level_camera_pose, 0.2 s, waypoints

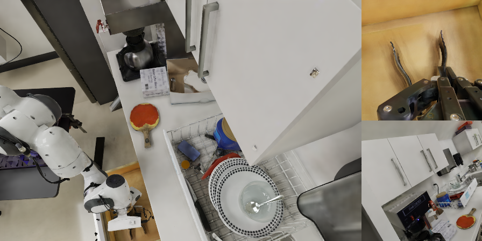R -251 1218 50, 4 90 -44, -99 -3 -14, 7. Camera 1071, -1 89 45, 100 1 0
R437805263504590456401497486007

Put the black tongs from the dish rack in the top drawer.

R437804262506590457401500486030
